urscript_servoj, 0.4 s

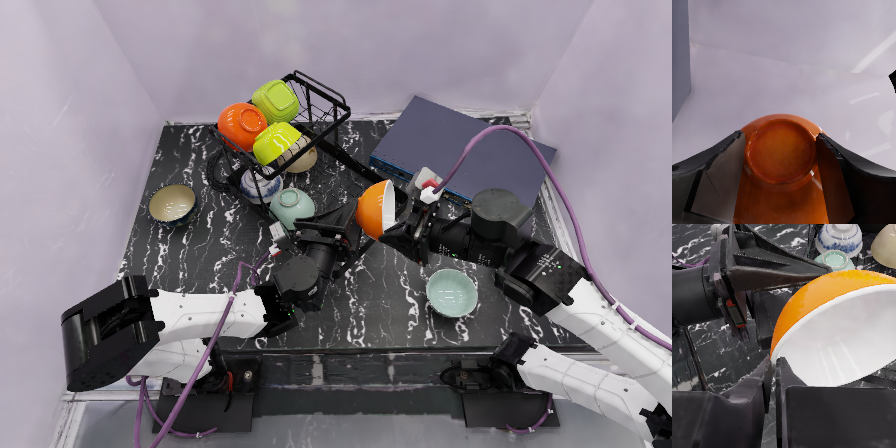R joints 43 50 49 -15 -20 -1, 188 -49 283, 43 86 -27, 89 -46 -6, 4. L joints -65 77 28 53 -49 -101, 254 5 255, 96 -28 4, 3 24 97, 53. Camera -126 25 850, 51 2 -86, 0 -100 -2
servoj([0.7421, 0.8696, 0.8475, -0.2606, -0.3549, -0.0212]) # right
rq_move(245) # right
servoj([-1.1418, 1.3470, 0.4911, 0.9169, -0.8512, -1.7657]) # left
rq_move(106) # left

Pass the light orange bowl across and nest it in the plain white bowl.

servoj([0.7434, 0.8683, 0.8451, -0.2604, -0.3478, -0.0224]) # right
rq_move(255) # right
servoj([-1.1437, 1.3487, 0.4960, 0.9134, -0.8534, -1.7655]) # left
rq_move(68) # left
